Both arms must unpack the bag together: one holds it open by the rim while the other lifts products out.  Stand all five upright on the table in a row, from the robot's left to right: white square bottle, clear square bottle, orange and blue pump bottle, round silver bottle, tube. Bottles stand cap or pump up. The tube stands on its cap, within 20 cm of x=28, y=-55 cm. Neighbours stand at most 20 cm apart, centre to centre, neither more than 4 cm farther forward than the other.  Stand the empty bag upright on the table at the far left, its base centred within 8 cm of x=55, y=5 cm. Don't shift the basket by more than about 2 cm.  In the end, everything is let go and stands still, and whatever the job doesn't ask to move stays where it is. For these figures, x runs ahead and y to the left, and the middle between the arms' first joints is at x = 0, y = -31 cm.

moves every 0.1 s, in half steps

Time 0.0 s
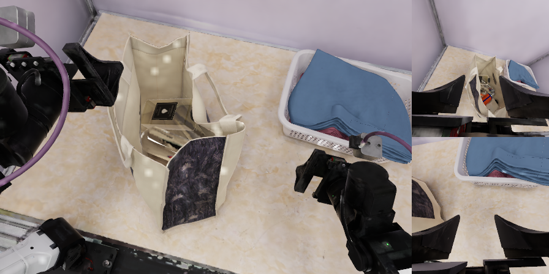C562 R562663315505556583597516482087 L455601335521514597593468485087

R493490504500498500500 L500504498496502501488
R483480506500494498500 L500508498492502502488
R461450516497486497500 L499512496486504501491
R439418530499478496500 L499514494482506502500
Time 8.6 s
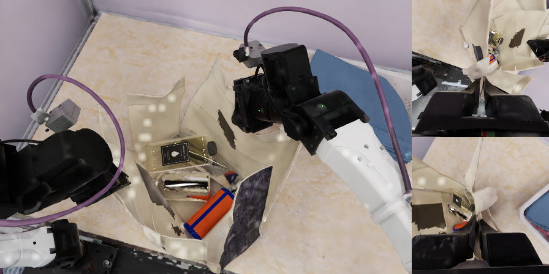C562 R513644338457572555587517546006 L464634299524582552583455532007

R518494456496482493494 L494516475484504502494
R518494456494482493494 L494516477486504503494
R518494456494482493494 L497516478486504503494
R518494458496482493494 L499512480488504503494
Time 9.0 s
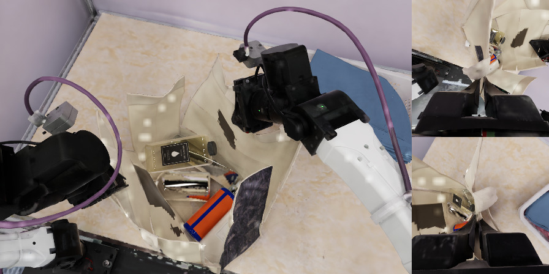C562 R513644338457572555587517546006 L463635298523583551583456534007

R518492458496482493494 L502510483490506501494
R518492458497482495494 L504504484492506500494
R518492458496482493494 L507502488493506498494
R518492458496484493494 L508502490496506499494
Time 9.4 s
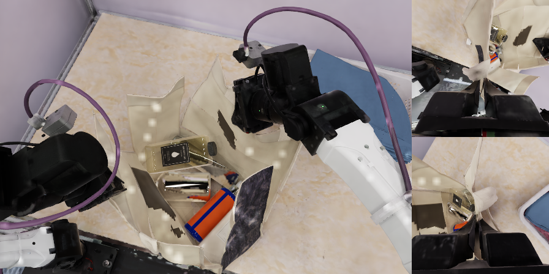C562 R513644338457572554587517547006 L462635296523585548583457535007

R518494458494484493494 L505500495
R518494458494486493494 L506500499
R519494460494486493494 L504500499
R519494460494486493540 L504500499
R519494460494486493540 L504500499
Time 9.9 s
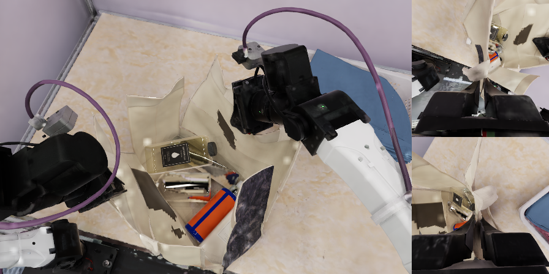C562 R513645335456574551586517549028 L462635296524585547583457535007

R519492462497488495540 L504500499
R515484486503494497540 L504500501
R509486502506498500539 L504500501
R503494512506500500525 L504500501
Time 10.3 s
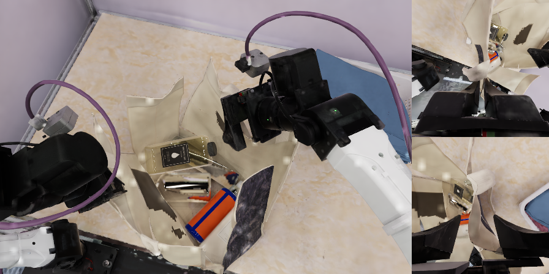C562 R515643330455575548583516553084 L462635295524585547583457535007

R500500515 L504500501
R497500513 L504500501
R497500511 L504500501
R497500511 L504500501
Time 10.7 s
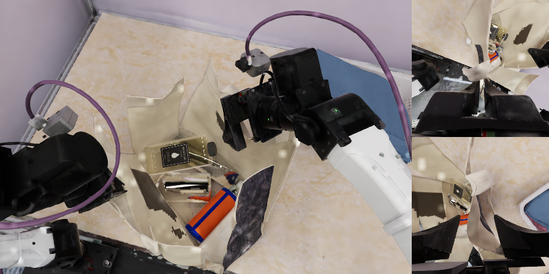C562 R515643331455575548583516553086 L463635295524585547583457535007

R497500511 L504500501
R498502509 L504500501
R501494504 L501500498500500500494
R504486499502504501500 L500500492498498499494
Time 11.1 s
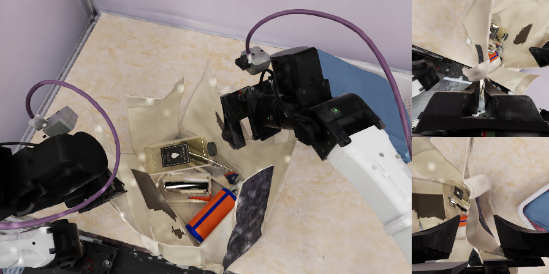C562 R515642332454574550583516554086 L462635295524585547584457535007

R512456491505504503500 L499500486498496499494
R519428485510504506500 L496498484495494497494
R520388474519502503500 L496496484495492497494
R521354462528498503500 L495494487497490497494
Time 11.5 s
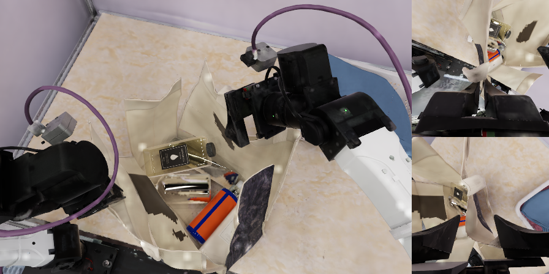C562 R517636331454571553583515553086 L462636292523587544583459537007

R489360447540474486500 L496494491499492496494
R461390434547452467500 L498492499501494496494
R430440427551434448500 L500490506503494497494
R421476431552426437500 L500490508505496497494
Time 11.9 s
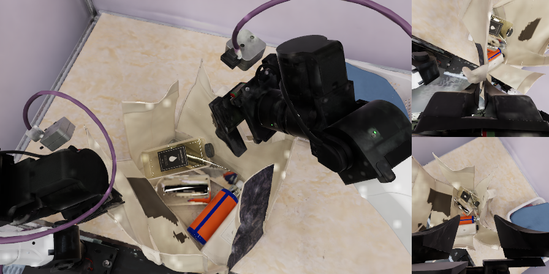C562 R507619321446563557568492573086 L462637291523588542583459539007

R429500446555426432500 L498490509505496497494
R432506459558424434500 L498490509505496497494
R427530473558422436500 L498490509505496497494
R421556481554418437500 L500490508505496497494
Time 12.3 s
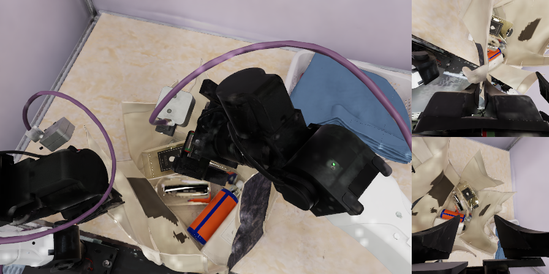C562 R495622312442564551528457586086 L462636291523588542582459540007

R415600505538418445500 L500490508506496499494
R409634525519420452500 L498492509506498499494
R427652554497438470500 L498492509
R443658562478450487500 L496494509
